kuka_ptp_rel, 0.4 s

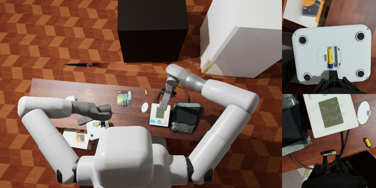R joints 105 39 -128 -95 4 -20 60, 387 -185 124, -8 2 -100, 34 94 0, 19. L joints -94 40 133 -117 89 -66 -16, 250 222 31, -7 24 -97, 96 27 0, 0. Camera 48 -38 1214, 31 1 -95, -1 -100 -1

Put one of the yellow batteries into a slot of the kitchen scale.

L: PTP_REL {A1 -0.02, A2 0.05, A3 0.39, A4 0.07, A5 0.36, A6 0.39, A7 0.18}
